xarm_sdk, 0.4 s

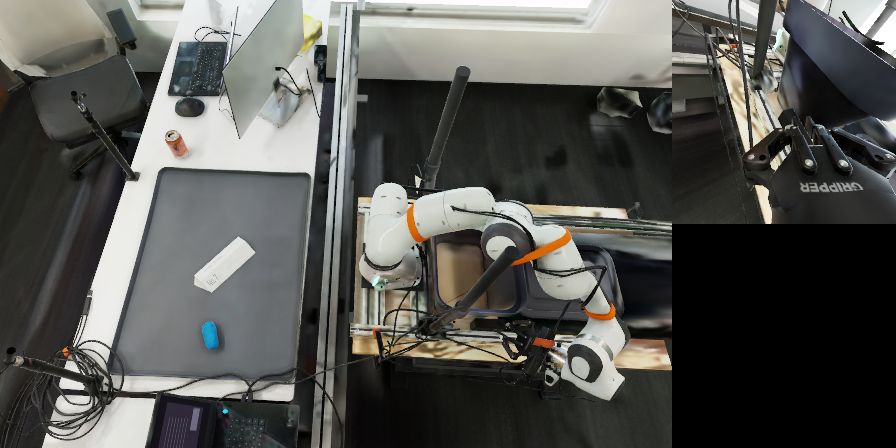R 383 -221 95, -65 55 -52, 42 83 35, 21. Camera -118 -581 1463, -3 46 -89, 100 6 0
arm.set_servo_cartesian([382.7, -221.0, 94.7, 145.7, -51.2, -179.0])
arm.set_gripper_position(201)

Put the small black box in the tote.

arm.set_servo_cartesian([426.6, -216.9, 96.8, 158.4, -52.5, -177.2])
arm.set_gripper_position(364)
